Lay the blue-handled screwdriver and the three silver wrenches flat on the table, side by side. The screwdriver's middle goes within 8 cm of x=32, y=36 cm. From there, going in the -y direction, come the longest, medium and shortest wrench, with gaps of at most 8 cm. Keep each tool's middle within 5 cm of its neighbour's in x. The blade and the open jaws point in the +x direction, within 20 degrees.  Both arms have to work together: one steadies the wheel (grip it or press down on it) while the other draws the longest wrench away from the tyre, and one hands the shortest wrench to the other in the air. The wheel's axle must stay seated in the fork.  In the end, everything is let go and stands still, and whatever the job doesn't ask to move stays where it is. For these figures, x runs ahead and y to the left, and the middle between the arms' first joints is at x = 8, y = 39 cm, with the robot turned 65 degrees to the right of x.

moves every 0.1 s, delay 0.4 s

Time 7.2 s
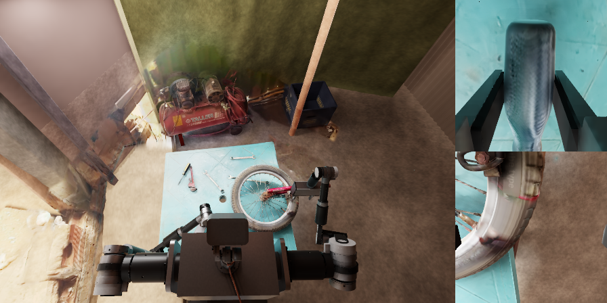C557 R605827380499600499600501502082e619818323 L467851325486594470463466413025e414826307

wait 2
L500505498
L499511495
L498508496
L499507498e502503488
L500510499e503503486
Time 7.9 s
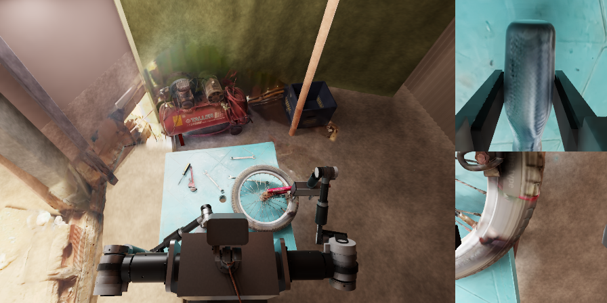C557 R605827380499600499600501502082e619818323 L467853324486594469461466414025e414827306

L500510498
L500508500
L500506500
L499505500e504502489
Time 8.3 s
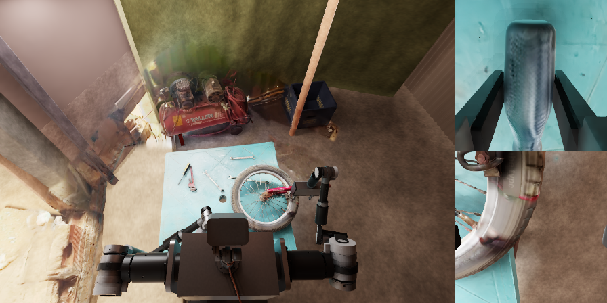C557 R605827380499600499600501502082e619818323 L466856323485594469461465415025e413827303

L499503500500500500514e505502489
L501501498500500499514
L500500499500500500507
hold
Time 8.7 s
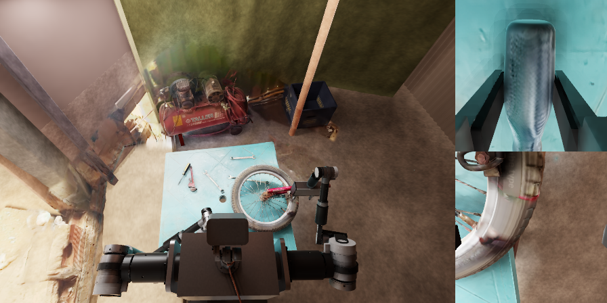C557 R605827380499600499600501502082e619818323 L466859323485594469461466415028e413828301

hold
hold
L501494501
L501488502
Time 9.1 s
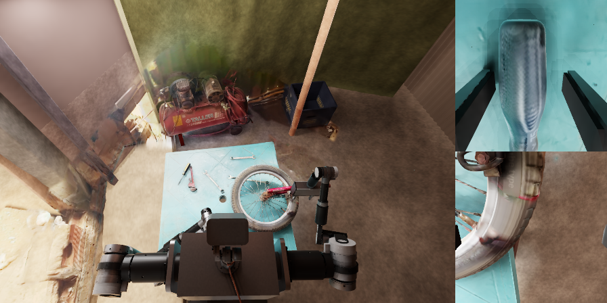C557 R605827380499600499600501502082e619818323 L466859323486594469461466415040e414828299

L501486503
L502486503
L502490502e510499498
L503492504500500499491e510499499
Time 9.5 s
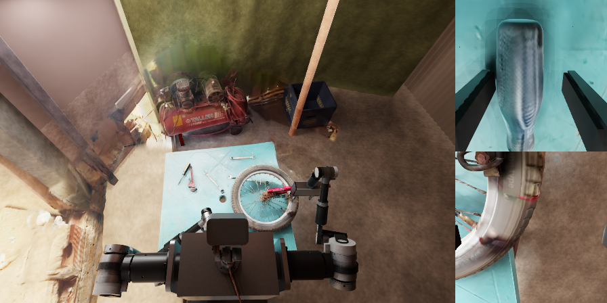C557 R605827380499600499600501502082e619818323 L466857323485594468461465415040e415828300

L503490507500500500491
L503488507
L504488507
L504489508
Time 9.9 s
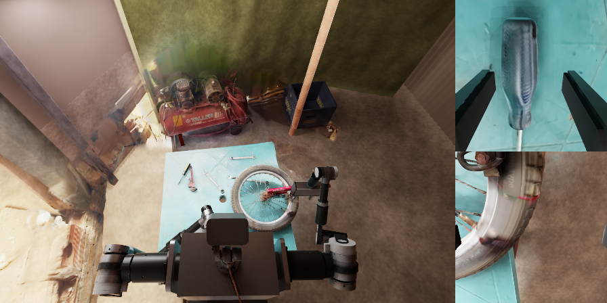C557 R605827380499600499600501502082e619818323 L467852325486594469461465415034e419827301

L503494505
L501498501
hold
hold
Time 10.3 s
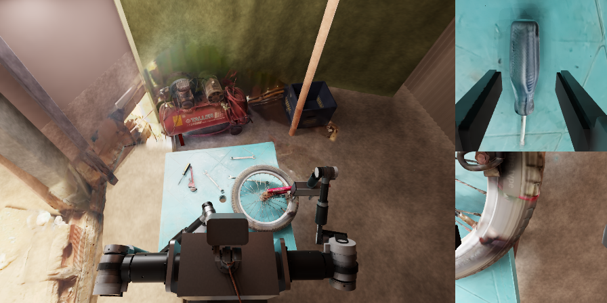C557 R605827380499600499600501502082e619818323 L468848327485594468461465415032e423826303

R498499505501497500500e502499502
R492497518504490499500e506494509
R485495534507481498500e511489518
R478494545508475497500e516483525
R473494551509471497500e519478529
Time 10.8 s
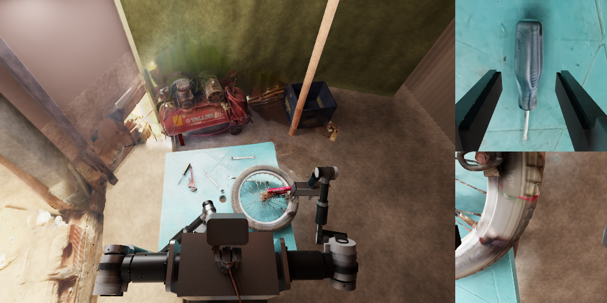C557 R605827381499600499600501504082e620817325 L468847328485594469461465415032e424826304

R472495550508469497500e522473530
R475498546506471496500e524470530
R480501543505474496500e525468528
R486503536504478497500e522470523
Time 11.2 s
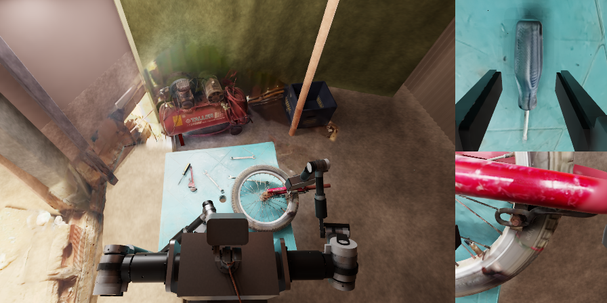C557 R595825399500599512592496540082e626810333 L468847328485594469461465415032e424826304

R492503529503483497500e519473518
R498503522502488498500e515478513
R501502513501494499500e509488507
R502500505e503495503
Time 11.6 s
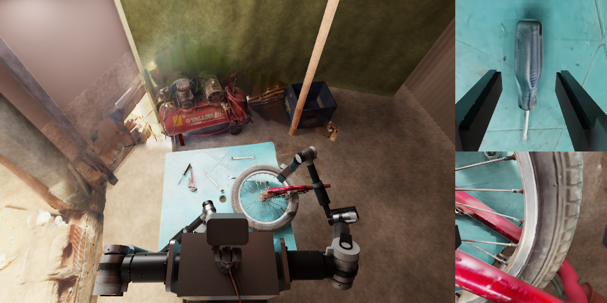C557 R584825417497598519568488572082e635799344 L468847328485594469461465415032e424826304

R500500500
hold
hold
hold
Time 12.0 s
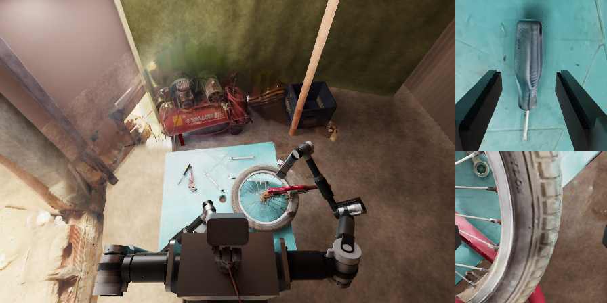C557 R584826423497598521560485579082e639792349 L468847328485594469461465415032e424826304

L502501505e499499503
L506505518500499498500e500497512
L512508537500497495500e500493522
L516509554500496494500e501488533
L519507568500494491500e503483541
L521503579500492488500e503479545
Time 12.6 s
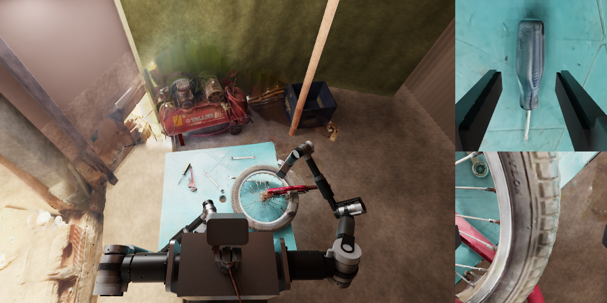C557 R584826423497598521560485579082e639792349 L470848331486594468461466415032e424825307

L522498589500491485500e504473550
L524491593500491482500e505469550
L525480596501490479500e505464549
L525471594503488477500e505462545
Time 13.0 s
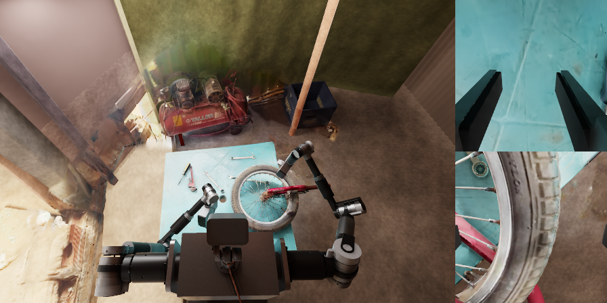C557 R584826423497598521560485579082e639792349 L478852358503594467464470412032e424818322

L525464588504488477500e506462540
L523461578504490478500e506462535
L522461566504491480500e505465529
L518462552503493483500e505470522
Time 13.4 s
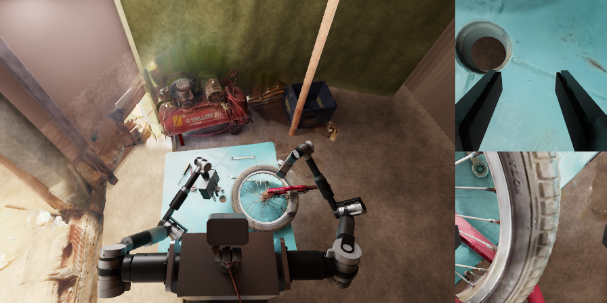C557 R584826423497598521560485579082e639792349 L489845399537589472470483406032e426804341

L513471537502495487500e504477516
L508482521502497493500e502488508
L503493508e501496503
L500498501
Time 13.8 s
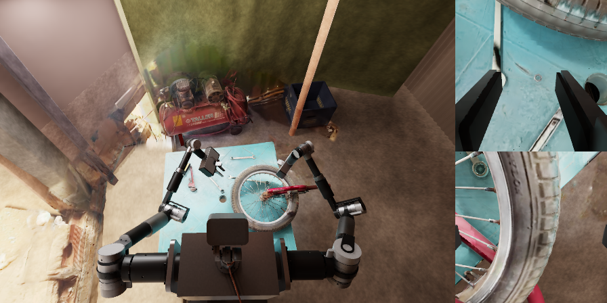C557 R584826423497598521560485579082e639792349 L498829428566574484480497402032e428791354

hold
hold
hold
hold
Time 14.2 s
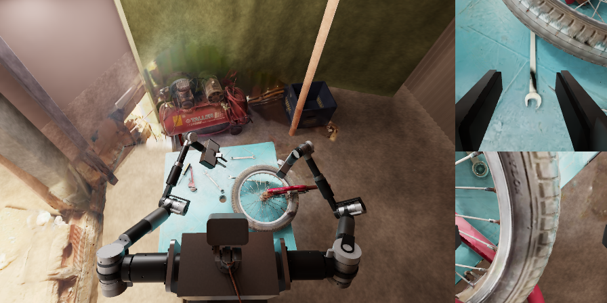C557 R584826423497598521560485579082e639792349 L500824434571570488483500402032e429786357

L509516500e503501499
L525552498499499499500e508502496
L533577491e512502494
L524566486e510502495
L509528491e504501498
L501505498
hold
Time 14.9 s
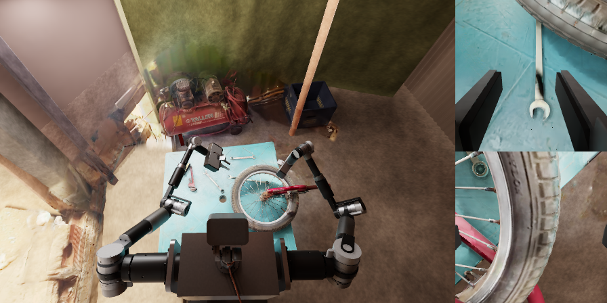C557 R584826423497598521560485579082e639792349 L509843433572569489484500401032e431786356

hold
hold
hold
R499505502 L502504499
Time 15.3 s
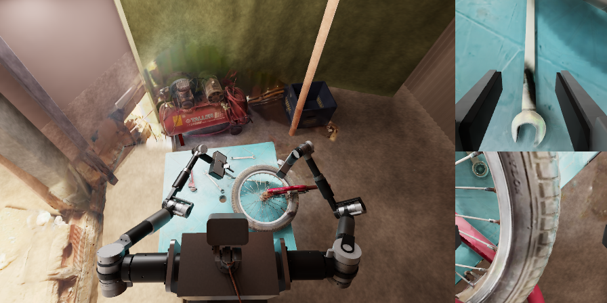C557 R584826423497598521560485579082e639792349 L512851430571569487484499401032e433787355

R498511503500499500500 L503508498
R498513503500498500500 L504509498501500501500
R498514503 L504509498
R498514503500498499500e491510496 L504507498e490497506
R499510502e490510496 L502506498e487497508
R498510501 L499510499
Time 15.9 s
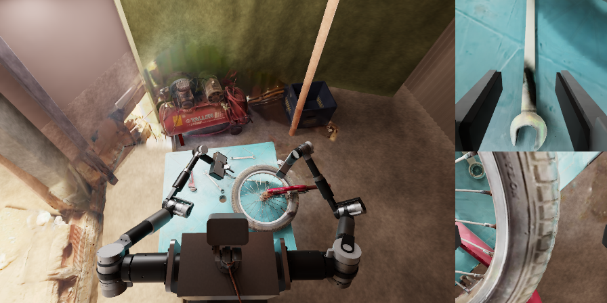C557 R583829424496598521558485580082e639793348 L513853431571569488484500401032e432787356

R499512502 L503511499
R500511501 L504509499e500489508
R499510501 L503506499e498489508
R499511502 L502507498e501489507
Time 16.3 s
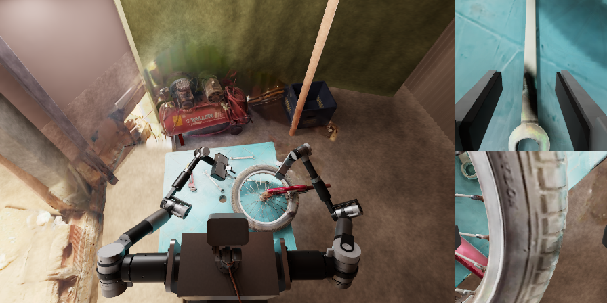C557 R583834426497598521557484581082e637796347 L514856430571569488484500401032e430786357

R500508501 L501504500e501490507
R500503500500500500463e494505498 L501503500e501489507
R500500500500500500463e494505498 L501505500e502488507
R499500500500500501487 L500503500500501500469e503490505
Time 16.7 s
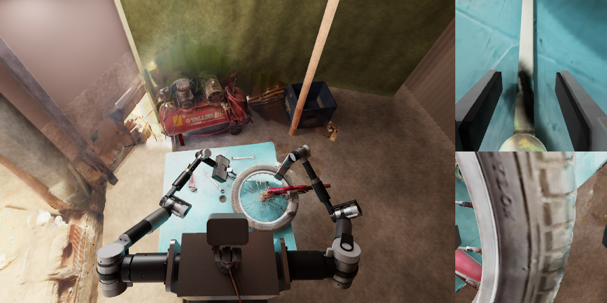C557 R583839427497598521557484581082e636798346 L516860429571569488484500401032e430784358

R500500501500501500488 L499500500500501500469e503493503
R500500500500501500488 L500499501500500500489
L500500500500500500490
L500500500500500500490
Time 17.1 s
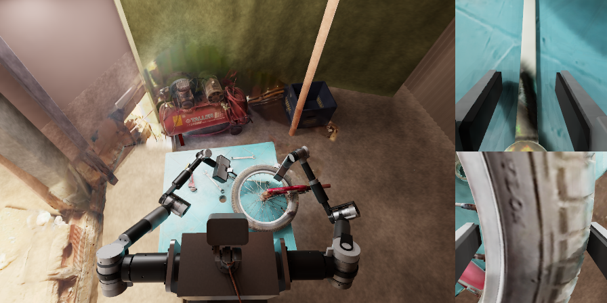C557 R582840426497598521556485582058e634799345 L517860429571569488483500401012e429782360

L498497500
L497494501
L496494501
L497494501
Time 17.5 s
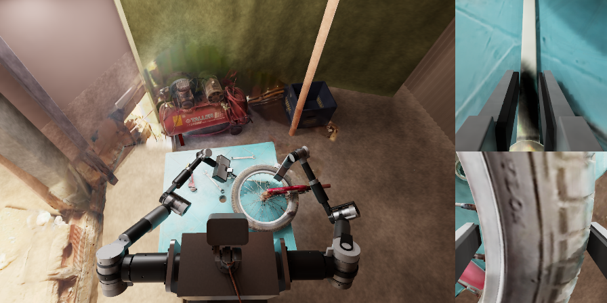C557 R582840426497598520556485581058e634799345 L517860429571569488483500401011e430782360

L497496501
L498496500e489501503
L498496500e487500504
L496498500
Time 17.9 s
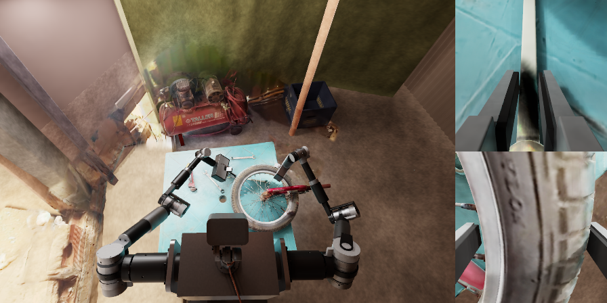C557 R582840426497598520556485581058e634799345 L515858430571569488483500401011e427783360

L497497501
L498497500
Re495503499 L498497500
Re494504499 L499497501
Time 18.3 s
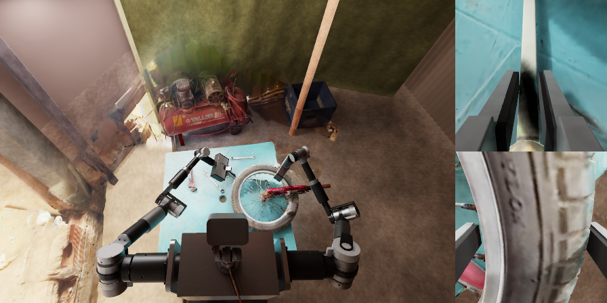C557 R582840426497598520556485581058e634799345 L514856430571569488483500401011e424784360

L499498501e493497504
L499498500e491497504
L497499500
L499498500
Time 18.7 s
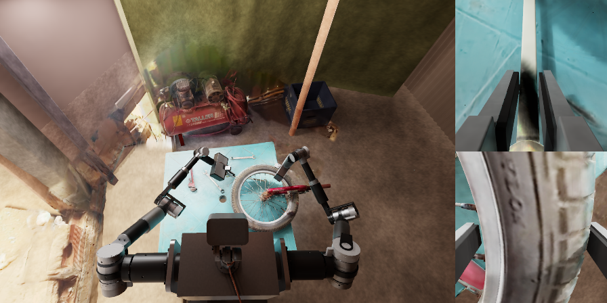C557 R582840426497598520557485581058e634800344 L513855430571569488483500401011e423785360

L499498500
L499498501
L499498501
L499497500e492496504
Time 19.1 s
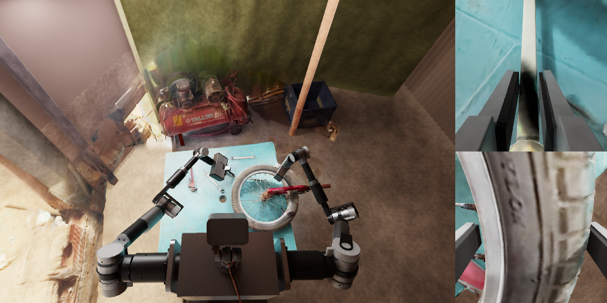C557 R582840426497598520557485581058e633800344 L513854430571569488483500401011e421785361

L499498500e491496504
L497499501
L499498500
hold
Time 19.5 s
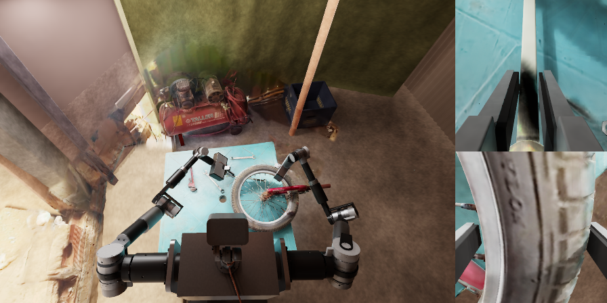C557 R582840426497598520557485581058e633800344 L513853429571569487483500401011e420784361

hold
hold
hold
L481500506e490499502
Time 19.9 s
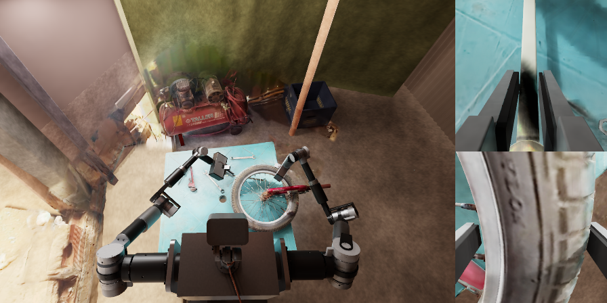C557 R582840426497598520557485581058e633800344 L512853430571569488483500401011e416784362

L432498518499500501490e464496506
L382490529e436492508
L357478531e422486505
L369472522e429484500
L411477514501498500490e452487498
L465489506e480495498
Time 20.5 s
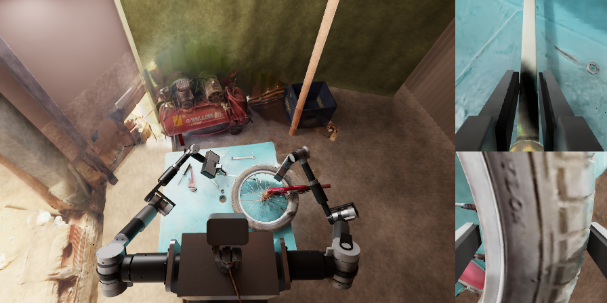C557 R582840426497598520557485581058e633800344 L485851435570570486482498402011e404782363

L494498502
hold
hold
hold
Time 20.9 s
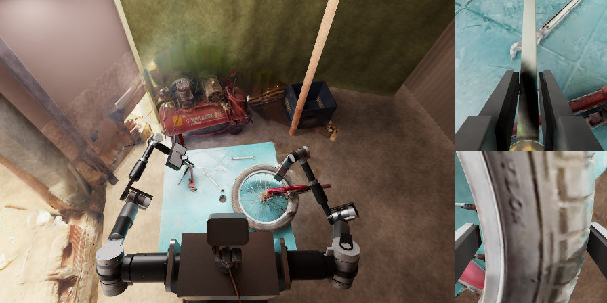C557 R582840426497598520557485581058e633800344 L447842441571570488483499401011e383778363

hold
L499500499e498502498
L498500496e494506495
L497501492501501500490e489511491
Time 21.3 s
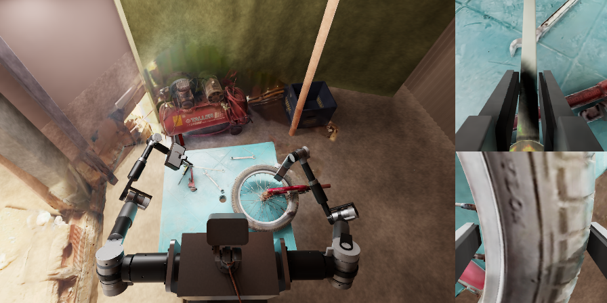C557 R582840426497598520557485581058e633800344 L447842441571570487483499401011e382778363

L496503486e484516486
L496502481501501500490e479519481
L495503474502502501490e476521478
L496501467502503501490e474522474
L497502460501504501490e473521472
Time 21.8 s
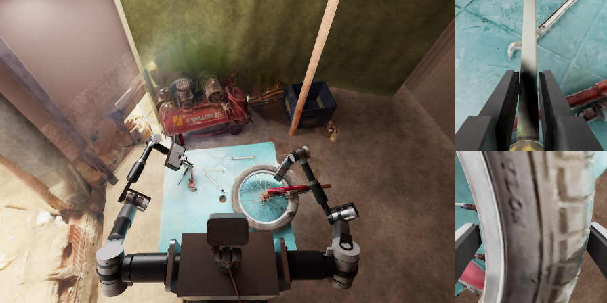C557 R582840426497598520557485581058e633800344 L447841439571569488482501402011e378781359

L499500453501504501490e472519469
L501499445500505500490e471518466
L502498439499506500490e472516466
L502497436499506501490e473513466
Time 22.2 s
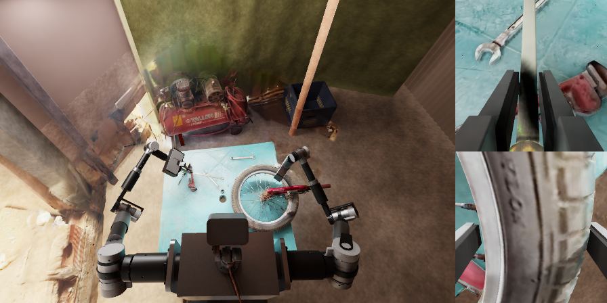C557 R582840426497598520557485581058e633800344 L446841425570571487478504402011e368790349

L503494434499507500490e474510467
L503492434498507500490e476507469
L503491437498506500490e479504472
L502491445499505500490e482502475
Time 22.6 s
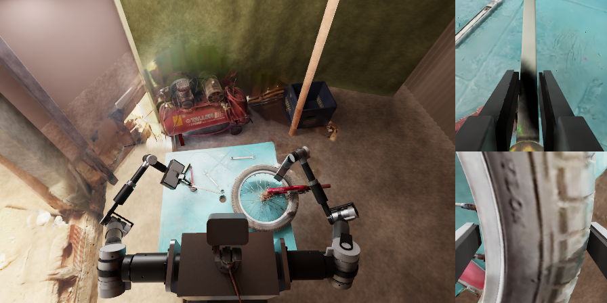C557 R582840426497598520557485581058e633800344 L447839400568571481470503405011e357796336

L501492454499505500490e486501480
L501494465499504500490e490500486
L501496479e494500492
L500499492e498500497
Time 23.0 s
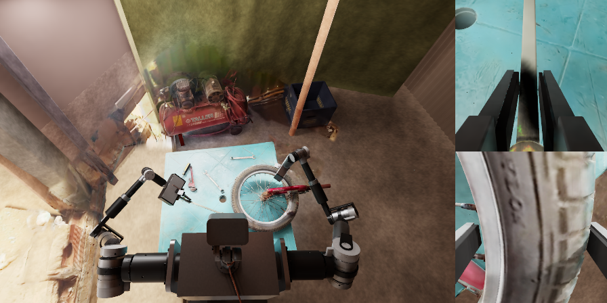C557 R582840426497598520557485581058e633800344 L449835374566570474462501408011e349799324

hold
hold
hold
hold
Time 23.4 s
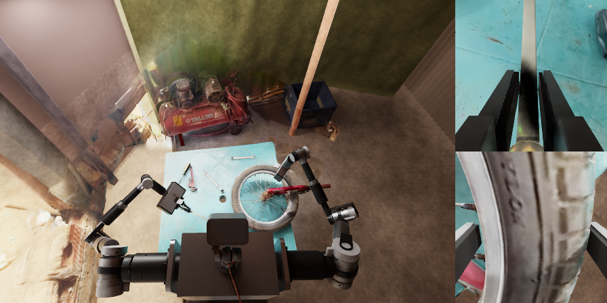C557 R582840426497598520557485581058e633800344 L450834364565570471458501409011e345799319

L498505497
L498509493
L498511491
L497511492
L497511492
L498511492
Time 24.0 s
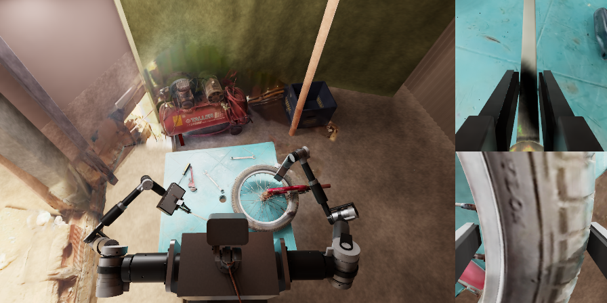C557 R582840426497598520557485581058e633800344 L449836363565570471459500409011e345799318

L498511491
L498511491e493497494
L498512491e493496495
L496512491
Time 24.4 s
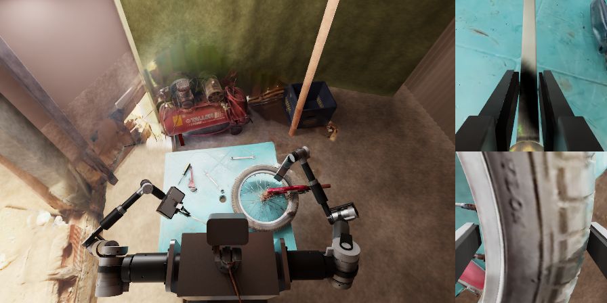C557 R582840426497598520557485581058e633800344 L448840360565570471459500409011e343800314

L497511491
L498510492
L498511492
L497512491
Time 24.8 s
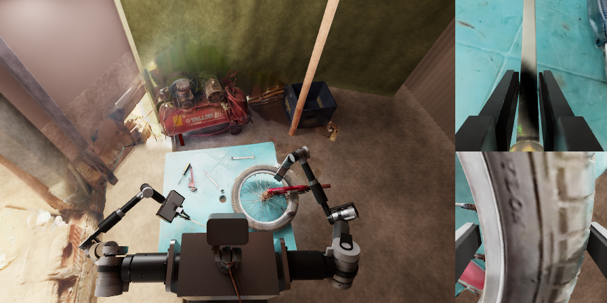C557 R582840426497598520557485581058e633800344 L447845356565570471459500409011e341800311

L497511491
Re495503499 L498511491
Re495503499 L498511491
L498511492e495496497
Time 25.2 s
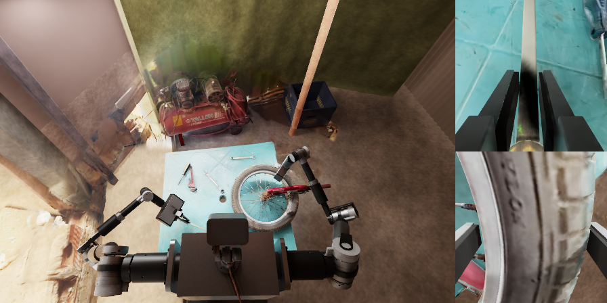C557 R582840426497598520557485581058e633800344 L446850353565570471459500409011e340801307

L499510496e496496500
L498510498
L500510499
L500509500
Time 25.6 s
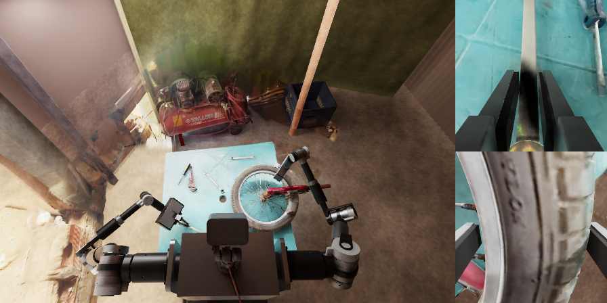C557 R582840426497598521556485581058e632801344 L446855349565570471459500409011e339801304

L500506500
L500505499
R500500500500500500518 L500503500499500500514
R500500501500500500518 L500501500499500500514
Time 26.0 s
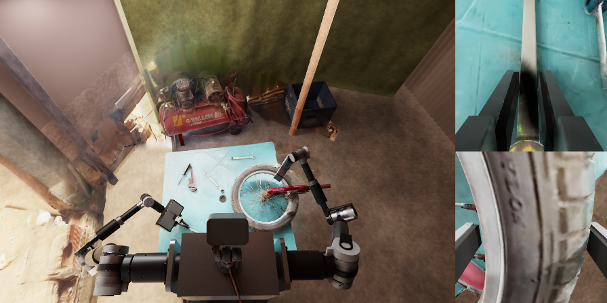C557 R582840426497598521556485581058e632801344 L445859349565570471459500409011e339801303

R500500500500498500506
hold
hold
hold
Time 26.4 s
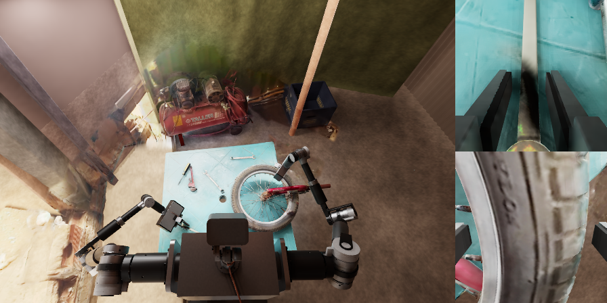C557 R582840426497598521558485580076e632801344 L445860349565570470459500409025e339801303

R500495499 L499497500
R500491498 L498495501
R500491499 L498495501
R501492499 L499496501e494493505
R501489499500500500460 L499493503500500500508e494491507
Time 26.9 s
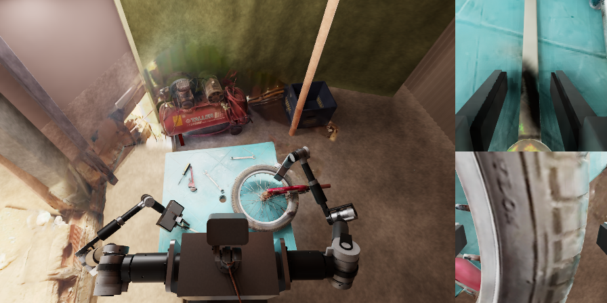C557 R582840426497598521557485581076e632801344 L445860349565570470459500409025e339801304

R500487499500500500460 L498489504500501500508
R500486499500500500482 L498488505
R500486498500500500493 L499488506
R500486499e495499503 L499488505
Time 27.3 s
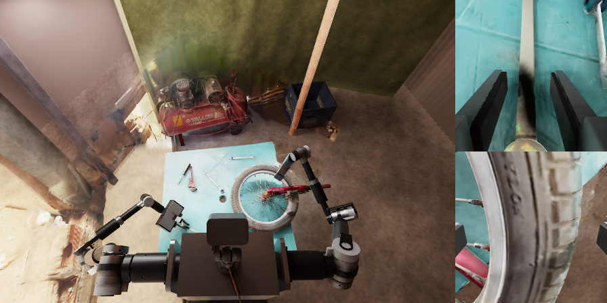C557 R582836425497598520557485581051e632800345 L445857349565569470459500409031e338799305

R500490500e494501502 L499491504
R499496500 L499496502
hold
hold
